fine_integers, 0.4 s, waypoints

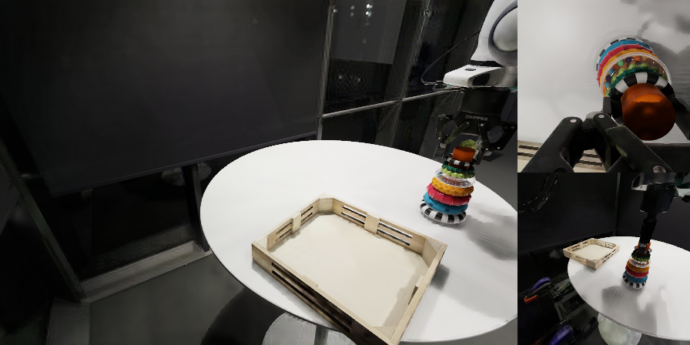R 521 -138 171, 0 1 -100, -93 -38 0, 61. Camera 283 556 444, 77 -42 -47, -50 -87 -4
52059,-13846,17061,-25963,17490,126,6122

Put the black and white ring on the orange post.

51818,-13808,16482,-25996,17606,89,7860
